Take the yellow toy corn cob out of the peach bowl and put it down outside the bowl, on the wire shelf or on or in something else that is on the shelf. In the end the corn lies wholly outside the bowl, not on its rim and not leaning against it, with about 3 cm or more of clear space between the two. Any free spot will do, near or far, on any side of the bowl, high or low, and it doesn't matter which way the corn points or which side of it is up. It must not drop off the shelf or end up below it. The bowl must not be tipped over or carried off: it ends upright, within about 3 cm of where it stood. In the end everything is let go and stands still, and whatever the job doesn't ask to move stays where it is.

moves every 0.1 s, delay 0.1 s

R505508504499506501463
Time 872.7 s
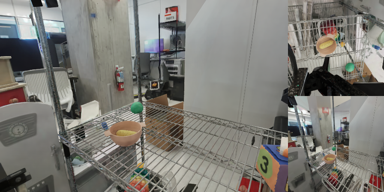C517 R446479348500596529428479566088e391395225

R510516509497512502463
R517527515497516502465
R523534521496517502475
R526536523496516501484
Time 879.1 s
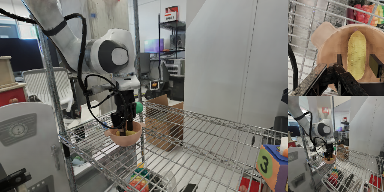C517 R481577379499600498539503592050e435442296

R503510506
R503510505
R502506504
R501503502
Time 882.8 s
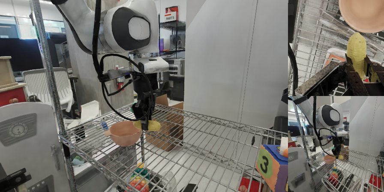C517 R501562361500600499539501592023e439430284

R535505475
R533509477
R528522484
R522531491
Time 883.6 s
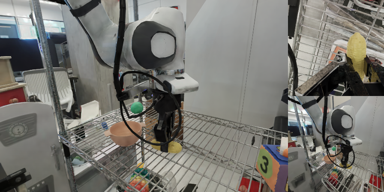C517 R513572347498600498539502592023e447434282

R512518511
R512516511
R511514511
R511512511
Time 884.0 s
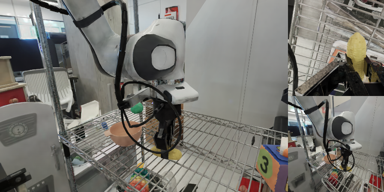C517 R513577347498600498538502592023e448438283

R511511511
R511511511
R511511511
R511509511
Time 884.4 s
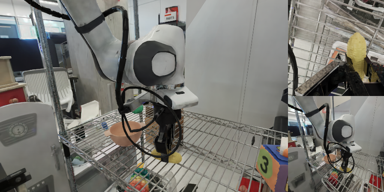C517 R513580347498600498539502592023e449440284

R511507511
R511504510
R510503510
R510502510
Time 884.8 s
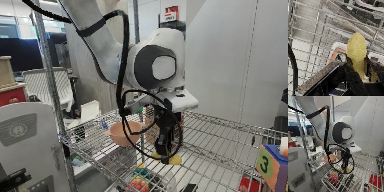C517 R513581347498600498538502592023e449441285

R510502510
R509502509
R506502506
R503502503
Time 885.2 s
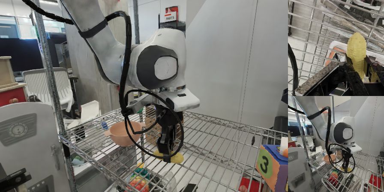C517 R515581349500600500538501592023e449442285

hold
hold
R498501499
R497501498
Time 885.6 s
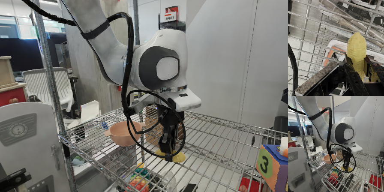C517 R516582350500600500538500592023e450443285

R497501498
R497501498
R497501498
R497501498
R497501498
R498501498
R498500499500500500540
R498499499500500500540
R498498499500500500540
R500495500500500499540
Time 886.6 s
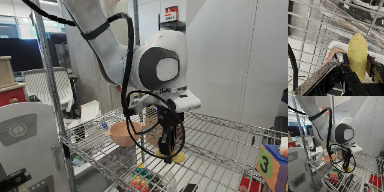C517 R516582350499600499538501592036e450443285

R502483501501500499540
R502472501501500499539
R502453501501500499530
R502436501501500499521
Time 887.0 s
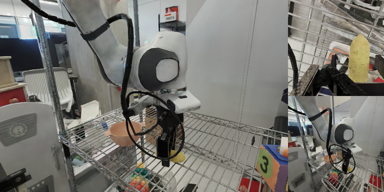C517 R515582350499600499538501592072e450442285

R501427500501500499512
R499425497
R497435495
R496447493
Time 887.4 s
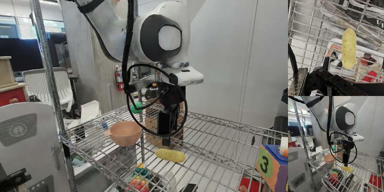C517 R517565352499600500538501592088e447435282

R496465493
R497478493
R498487494
R499490495
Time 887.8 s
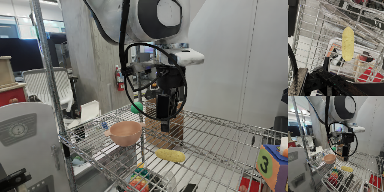C517 R516557351498600500538501592088e444429279

R500490496
R501491498
R501494500
R501497501
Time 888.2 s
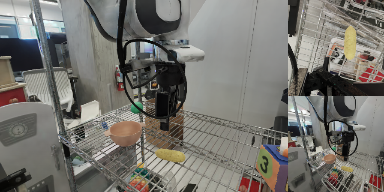C517 R516555349499600500538501592088e443427278

R501501502
R501503502
R502503502
R502502502
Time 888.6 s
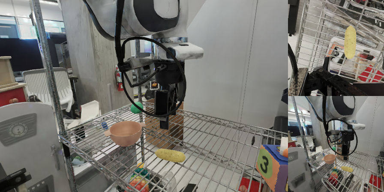C517 R515554349499600500538500592088e443426278

R502502502
R502502502
R502502502
R501502502
R501502502
R501502502
R501502502
R501501502
R502500502
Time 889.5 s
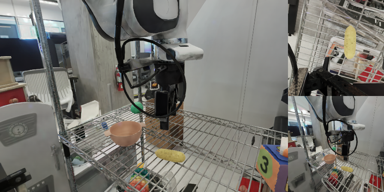C517 R515554349500600500538500592088e443426278

R502500502
hold
hold
hold
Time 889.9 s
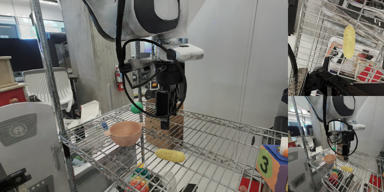C517 R516554350500600500538500592088e443427278

hold
hold
hold
hold
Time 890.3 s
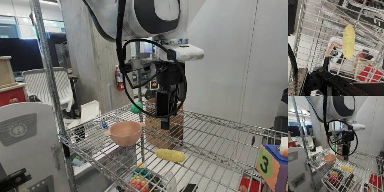C517 R516554350500600500538500592088e443427279

hold
hold
hold
hold
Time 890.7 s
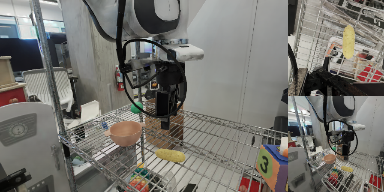C517 R516554350500600500538500592088e443427279

hold
hold
hold
hold
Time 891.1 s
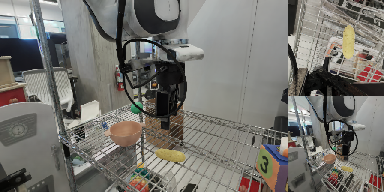C517 R516554350500600500538500592088e443427279

done
